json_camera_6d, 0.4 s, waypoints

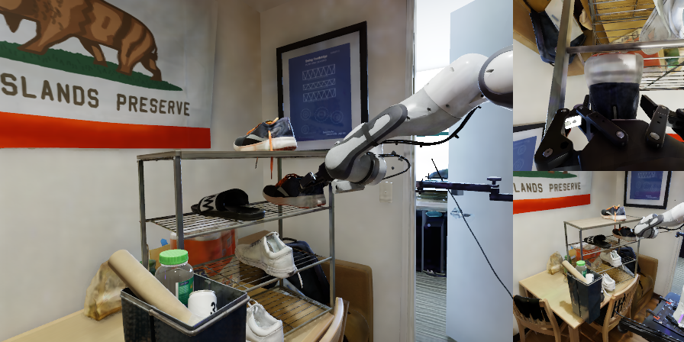R 195 70 1088, -43 56 71, -84 4 -54, 87. Camera 606, -2 -100 -4
{"arm": {"position": [0.195, 0.070, 1.088], "rotation": [0.330, 0.829, -0.453, -0.842, 0.041, -0.539], "gripper": 0.087}}

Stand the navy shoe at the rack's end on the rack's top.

{"arm": {"position": [0.190, 0.067, 1.091], "rotation": [0.337, 0.825, -0.454, -0.838, 0.043, -0.543], "gripper": 0.087}}
